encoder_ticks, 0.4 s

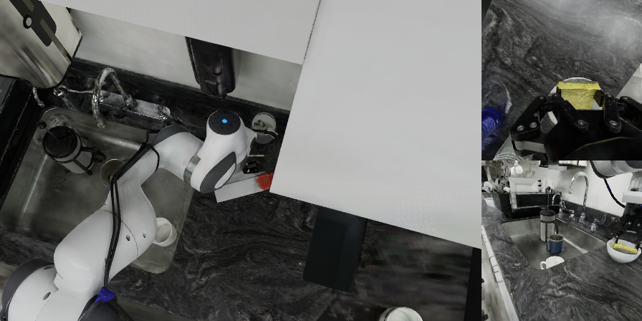R joints -6 44 -17 -81 5 117 -52, 651 -248 62, -15 -9 -98, -50 87 0, 62. Camera 367 -343 1283, 28 7 -96, 25 -97 0
1984,2545,1853,1124,2106,3382,1453,62

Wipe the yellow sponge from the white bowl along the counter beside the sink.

1987,2375,1850,937,2098,3421,1381,22
